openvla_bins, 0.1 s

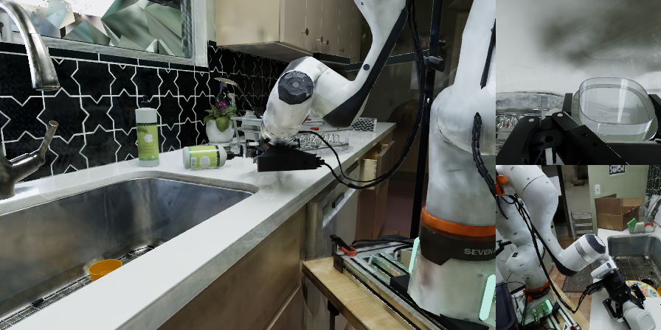R 56 -16 956, -10 40 91, -99 3 -12, 73. Camera 459, 0 -98 -20

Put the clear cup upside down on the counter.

128 128 128 128 128 128 212
